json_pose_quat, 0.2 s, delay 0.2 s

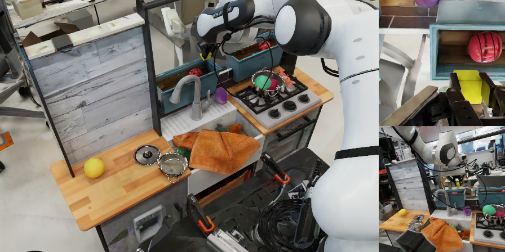R 805 -206 228, 39 4 -92, -6 100 1, 29. Camera -83 422 992, 59 -36 -72, -52 -85 0
{"arm": {"position": [0.805, -0.206, 0.228], "rotation": [0.200, -0.026, 0.979, 0.013], "gripper": 0.029}}

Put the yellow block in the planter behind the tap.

{"arm": {"position": [0.809, -0.206, 0.226], "rotation": [0.199, -0.013, 0.980, 0.004], "gripper": 0.000}}
